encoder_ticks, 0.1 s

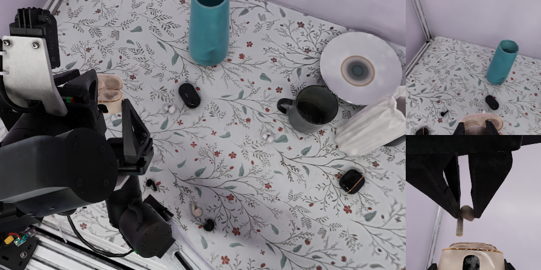R joints 71 154 121 85 32 -42, 286 169 319, 67 33 67, 34 -93 11, 54. L joints -57 98 120 -84 -54 -61, 295 185 382, 84 20 -50, 27 -96 6, 17. Camera 185 -14 757, 25 10 -96, 37 -93 0
2859,3805,3420,3017,2415,1574,54,1398,3163,3419,1087,1434,1356,17

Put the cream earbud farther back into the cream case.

2859,3805,3420,3017,2414,1574,49,1390,3197,3443,1041,1419,1320,13
